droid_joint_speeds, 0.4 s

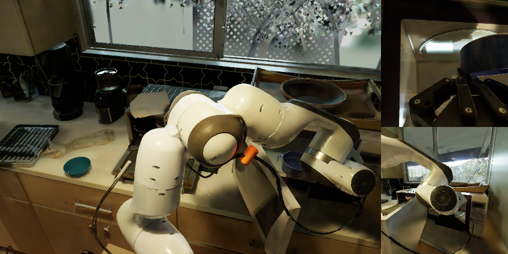R joints -28 10 -23 -119 79 121 -112, 534 -381 183, 81 26 -53, -24 97 10, 6. Camera -362 -245 862, 77 30 -56, 36 -93 0

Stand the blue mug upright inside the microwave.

[0.16, 0.10, -0.07, 0.04, 0.16, 0.11, -0.02, 1.00]
